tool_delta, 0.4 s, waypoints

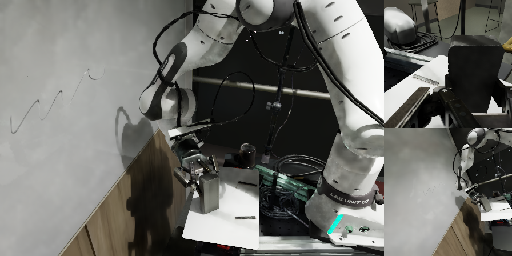R 47 557 538, 43 28 -86, -90 4 -44, 49. Camera 683, 0 55 84, 100 0 0

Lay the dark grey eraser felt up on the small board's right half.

R509500497498493503460
